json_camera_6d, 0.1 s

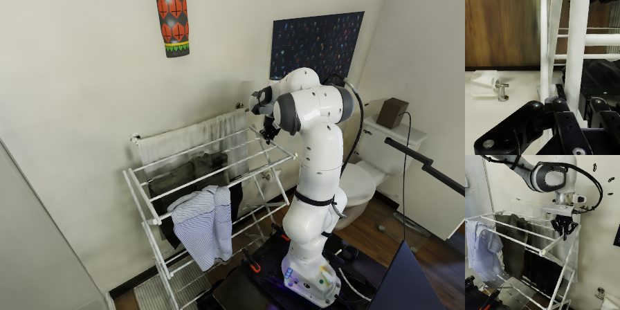R 198 -73 1317, 0 78 62, -83 35 -44, 15. Camera 964, 0 -80 -60
{"arm": {"position": [0.198, -0.073, 1.317], "rotation": [0.559, 0.517, -0.648, -0.829, 0.348, -0.437], "gripper": 0.015}}

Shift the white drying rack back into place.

{"arm": {"position": [0.189, -0.047, 1.299], "rotation": [0.565, 0.490, -0.664, -0.825, 0.337, -0.454], "gripper": 0.000}}
